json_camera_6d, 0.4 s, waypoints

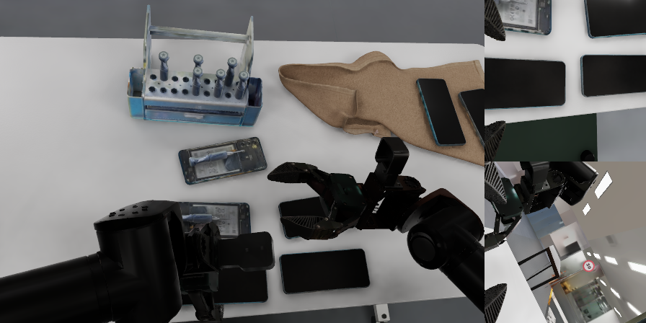R 35 58 774, -96 -6 -28, -18 -64 74, 94. L -36 206 846, 23 36 90, 6 92 -39, 94. Camera 889, 15 -39 -91
{"right": {"position": [0.035, 0.058, 0.774], "rotation": [0.226, -0.763, -0.606, -0.177, -0.644, 0.745], "gripper": 0.094}, "left": {"position": [-0.036, 0.206, 0.846], "rotation": [0.971, -0.141, -0.195, 0.056, 0.921, -0.385], "gripper": 0.094}}

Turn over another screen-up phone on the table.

{"right": {"position": [0.035, 0.057, 0.774], "rotation": [0.227, -0.762, -0.606, -0.177, -0.645, 0.744], "gripper": 0.094}, "left": {"position": [-0.027, 0.218, 0.867], "rotation": [0.973, -0.130, -0.190, 0.047, 0.921, -0.388], "gripper": 0.094}}
